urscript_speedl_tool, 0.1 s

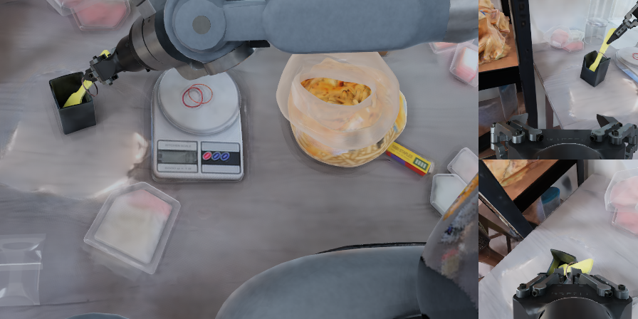R -77 727 460, -48 85 22, 66 18 73, 10. L -275 745 271, 25 58 78, 96 -2 -30, 103. Camera 853, 18 89 42, 98 -20 0

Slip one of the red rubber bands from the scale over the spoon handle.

speedl(in_tool([0.008, -0.048, -0.091, 0.00, 0.03, 0.00]), a=5) # right
rq_move(232) # right
speedl(in_tool([0.000, 0.000, 0.000, 0.00, 0.00, 0.00]), a=5) # left
rq_move(0) # left
